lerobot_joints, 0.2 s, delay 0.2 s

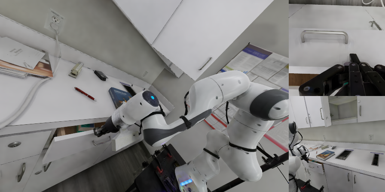R joints 47 31 -4 -122 -31 161 70, 456 407 -53, 26 -2 -96, 1 100 -2, 0. Camera 243 687 356, 46 -84 -29, -59 -53 60
{"j1.pos": 46.6, "j2.pos": 30.7, "j3.pos": -4.3, "j4.pos": -121.6, "j5.pos": -30.7, "j6.pos": 160.6, "j7.pos": 70.5, "grip.pos": 0}

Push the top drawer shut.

{"j1.pos": 45.9, "j2.pos": 35.6, "j3.pos": -5.4, "j4.pos": -114.9, "j5.pos": -31.4, "j6.pos": 161.6, "j7.pos": 69.8, "grip.pos": 0}
